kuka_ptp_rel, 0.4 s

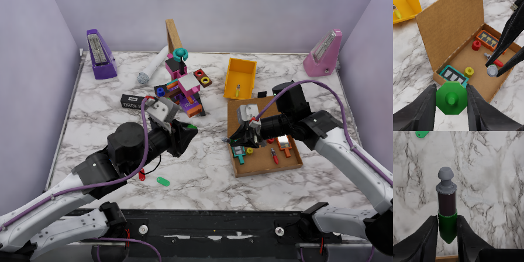R joints 29 69 61 -38 -52 -51, 204 -53 226, -2 90 -43, 98 11 17, 13. L joints -56 43 48 -11 -10 -14, 193 67 312, 70 -71 -12, -68 -70 21, 21. Camera -175 60 936, 50 -1 -87, 0 -100 1

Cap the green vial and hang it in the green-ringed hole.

R: PTP_REL {A1 4.47, A2 4.81, A3 1.16, A4 12.07, A5 -0.31, A6 7.94}
R: GRIP(0.0)
L: PTP_REL {A1 0.04, A2 -0.18, A3 0.28, A4 -0.54, A5 0.05, A6 0.01}
L: GRIP(9.8)
